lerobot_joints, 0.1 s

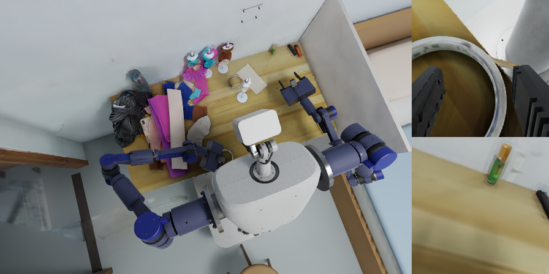R joints -93 68 108 -134 21 30 -10, 452 -430 121, 93 0 -36, 10 -95 29, 82. L joints -9 66 19 -117 -83 42 44, 155 56 49, -42 -52 -74, -78 63 0, 32. Camera 96 179 1359, 16 -6 -98, -35 -94 0
{"right_j1.pos": -92.8, "right_j2.pos": 67.9, "right_j3.pos": 107.5, "right_j4.pos": -133.6, "right_j5.pos": 21.2, "right_j6.pos": 30.3, "right_j7.pos": -10.2, "right_grip.pos": 100, "left_j1.pos": -8.8, "left_j2.pos": 65.8, "left_j3.pos": 19.4, "left_j4.pos": -117.0, "left_j5.pos": -82.9, "left_j6.pos": 41.5, "left_j7.pos": 43.6, "left_grip.pos": 38}

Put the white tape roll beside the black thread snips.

{"right_j1.pos": -92.8, "right_j2.pos": 67.9, "right_j3.pos": 107.5, "right_j4.pos": -133.6, "right_j5.pos": 21.2, "right_j6.pos": 30.3, "right_j7.pos": -10.2, "right_grip.pos": 100, "left_j1.pos": -7.8, "left_j2.pos": 64.9, "left_j3.pos": 20.1, "left_j4.pos": -117.2, "left_j5.pos": -81.9, "left_j6.pos": 40.8, "left_j7.pos": 44.2, "left_grip.pos": 39}
